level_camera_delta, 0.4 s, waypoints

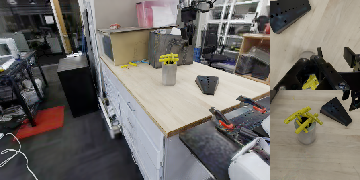R 278 152 758, 10 99 -5, -66 3 -75, 45. Camera 448, -3 47 88, 100 7 0

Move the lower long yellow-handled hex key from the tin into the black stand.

R392551631498453511501
